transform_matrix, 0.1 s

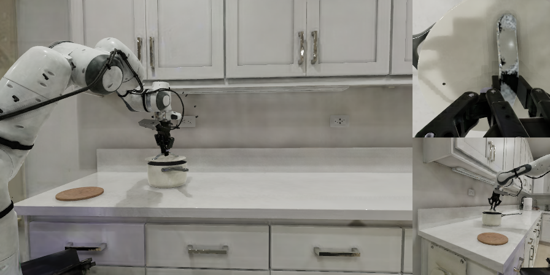R 617 364 163, 12 16 -98, -15 98 14, 21. Camera 94 -678 295, 60 80 -5, 80 -60 -1
matrix: -0.981 -0.154 0.116 0.617 -0.134 0.978 0.162 0.364 -0.139 0.143 -0.980 0.163; gripper: 0.021

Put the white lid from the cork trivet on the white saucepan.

matrix: -0.980 -0.157 0.118 0.623 -0.135 0.975 0.177 0.366 -0.143 0.157 -0.977 0.147; gripper: 0.001
